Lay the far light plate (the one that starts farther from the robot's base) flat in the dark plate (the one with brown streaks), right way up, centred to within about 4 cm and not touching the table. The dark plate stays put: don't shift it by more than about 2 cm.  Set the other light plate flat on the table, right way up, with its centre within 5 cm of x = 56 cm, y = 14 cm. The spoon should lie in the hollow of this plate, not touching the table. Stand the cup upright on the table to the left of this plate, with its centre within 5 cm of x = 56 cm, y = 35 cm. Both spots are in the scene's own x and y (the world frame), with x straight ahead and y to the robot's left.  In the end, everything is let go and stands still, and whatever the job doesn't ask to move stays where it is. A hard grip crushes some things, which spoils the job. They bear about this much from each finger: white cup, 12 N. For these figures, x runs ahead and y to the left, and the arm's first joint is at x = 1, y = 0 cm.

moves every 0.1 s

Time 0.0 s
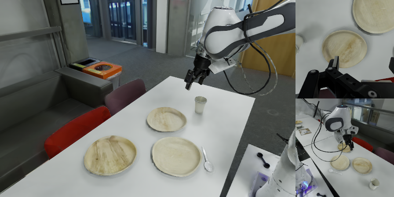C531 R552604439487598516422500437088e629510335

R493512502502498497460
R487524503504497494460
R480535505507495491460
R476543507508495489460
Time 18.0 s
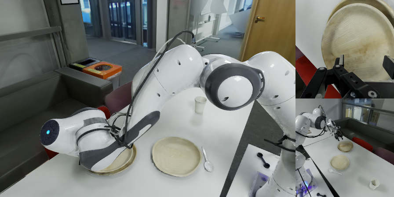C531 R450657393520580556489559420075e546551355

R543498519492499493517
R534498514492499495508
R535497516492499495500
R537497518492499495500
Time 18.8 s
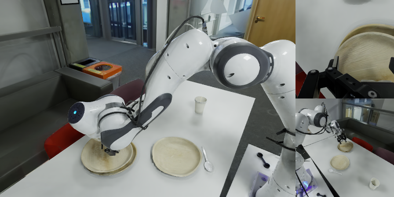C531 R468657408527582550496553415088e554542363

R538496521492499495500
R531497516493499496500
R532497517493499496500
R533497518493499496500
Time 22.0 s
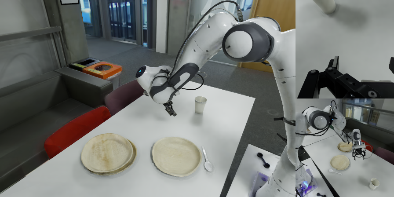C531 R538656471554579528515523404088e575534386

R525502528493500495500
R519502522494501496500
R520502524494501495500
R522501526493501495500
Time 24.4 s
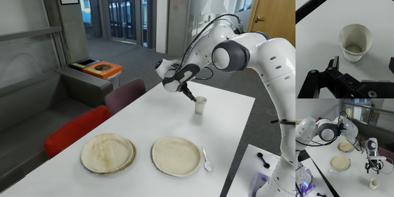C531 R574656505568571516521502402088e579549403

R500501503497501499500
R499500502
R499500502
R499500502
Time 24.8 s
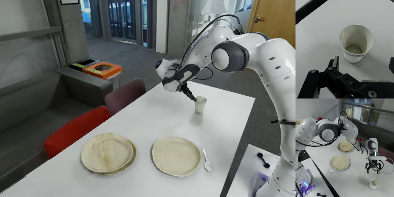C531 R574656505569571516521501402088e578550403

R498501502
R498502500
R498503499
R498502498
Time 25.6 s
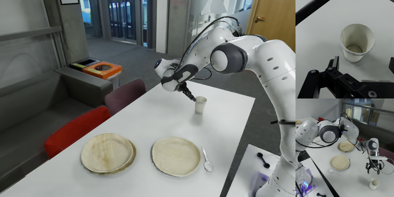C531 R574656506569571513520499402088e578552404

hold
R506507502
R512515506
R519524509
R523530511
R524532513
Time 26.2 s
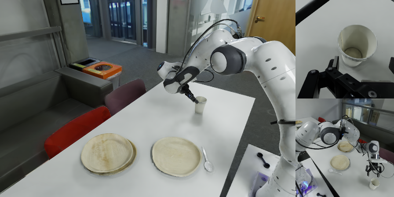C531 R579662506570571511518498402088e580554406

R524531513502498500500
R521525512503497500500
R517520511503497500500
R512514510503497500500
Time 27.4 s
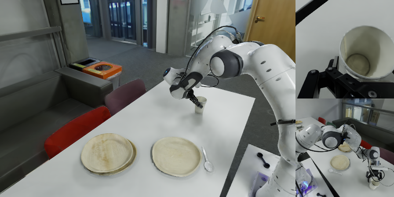C531 R587672509569571511518498402087e581559410

R503502504503497499486
R502501501502498499488
hold
R500499498
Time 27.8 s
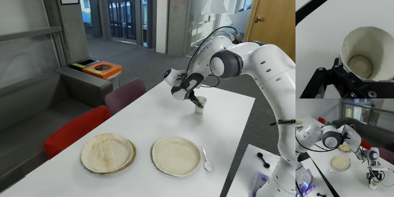C531 R588673510569571514521499402073e582559410

R499497499
R499497499
R499497499
R500497499
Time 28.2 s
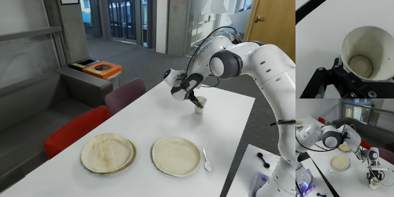C531 R588673510570570514520500402073e581559410

R500498499
R501498499
R501495497
R501493495
R501485496
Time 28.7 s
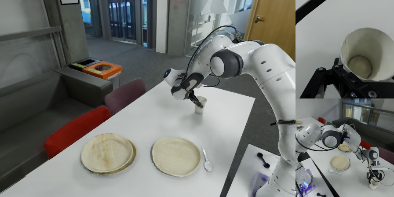C531 R588671510570570514520500402073e581557409

R500478497
R500467497
R501459497
R502458495
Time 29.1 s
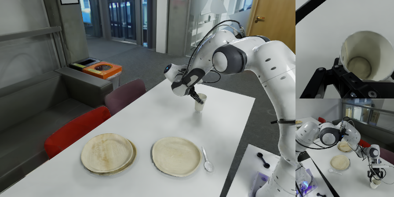C531 R587663511569571516520503402073e582553407

R502460494497500499500
R502473493497500499500
R502485492496500499500
R502495492496500499500
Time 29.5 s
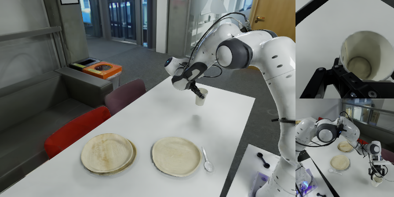C531 R587655511568571517520504402073e583548404

R502500493496500499500
R502500494496500499500
R501499495496500499500
R500498496497501499500
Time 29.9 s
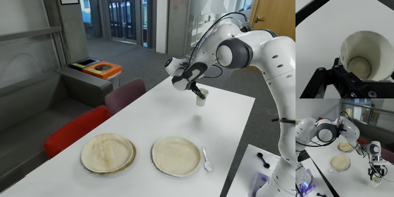C531 R588655510569571515520501402073e584547404

R499499498
R498499499
R498500501
R498500502
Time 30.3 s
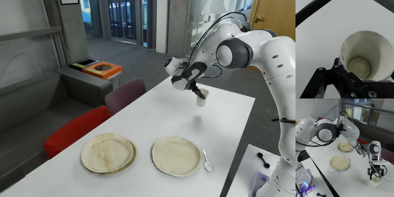C531 R588655509569571514520500402073e583547404

R498500503
R499501502
R499502502
R500502502
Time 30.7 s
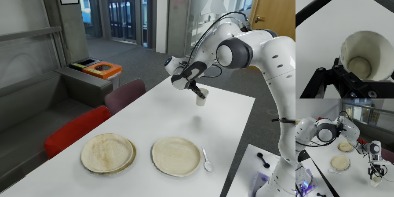C531 R588654509569571514520500402073e583547404

R500503501
R500503501
R500503501
R500502501
R500502502
hold
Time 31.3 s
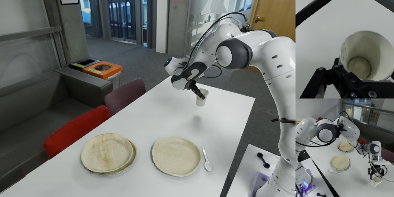C531 R588655509569571514520500402073e583548404

hold
hold
hold
hold
R503494486500504500500
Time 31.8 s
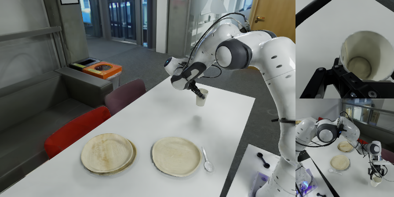C531 R588655509570571513519500402073e583548404

R505489472500508500500
R499486459500511500500
R492484450501513500500
R486483444501513500500
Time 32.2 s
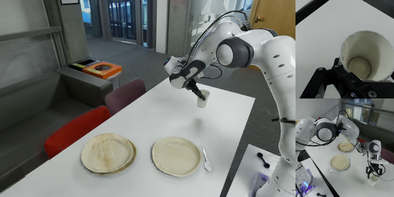C531 R588653503571571506510498401073e583546403

R489486455502510500500
R485489457502510500500
R482492457502511500500
R478494454502512500500
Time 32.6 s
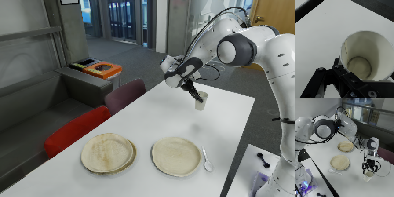C531 R581651490571571497498498400073e581543400

R482495463502509500500
R481495463502510500500
R479494461502511500500
R476494458502513499500
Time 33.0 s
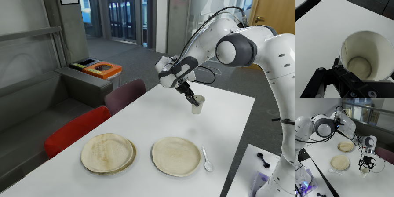C531 R573651480570571490488497401073e579543398

R481493466503510499500
R479493467503510499500
R477493466503511499500
R474493462502513499500
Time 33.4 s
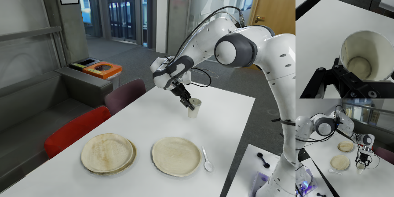C531 R566651470568571483478497402073e576542396

R480493470502510499500
R478494471503510499500
R477494469503512499500
R473494464503513499500
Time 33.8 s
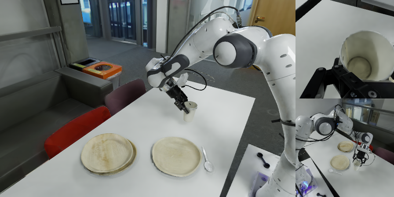C531 R558651461566571476468497405073e574542394

R479494472503510498500
R478495472503510498500
R477495469503512498500
R473496465502514498500
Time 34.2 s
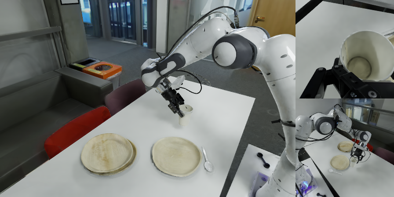C531 R550650451563571469459497409073e572543392

R480496473502511498500
R479497473503511498500
R477498471503512497500
R473498467503513497500
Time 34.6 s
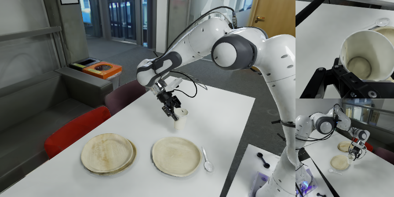C531 R542650442559571462449497414073e571543391

R479498474503510497500
R478498473503510497500
R477499471502512497500
R473499467502514497500
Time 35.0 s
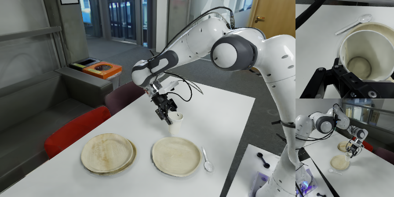C531 R533650433555571457441497419073e569543389

R480499475502511497500
R479500474502511497500
R477500472502512497500
R473500467502513497500
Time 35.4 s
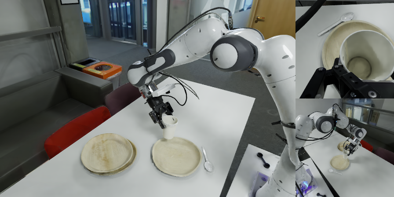C531 R525649424550571451433496426073e568543388

R480500474503511497500
R479500473503511496500
R477500471503512496500
R474501467503514497500
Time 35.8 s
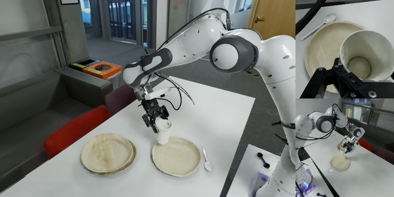C531 R517649415546570445426496433073e567543387

R480501475503511497500
R479502474503511497500
R477503472503512498500
R473504468504514498500
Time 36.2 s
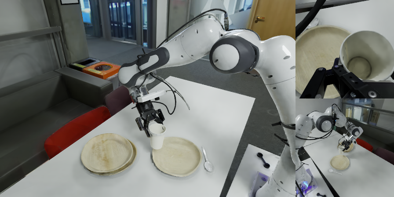C531 R509648406541569440419496441073e565543385

R479505475504511498500
R480506474504512497500
R478506471504513497500
R475507467504515498500
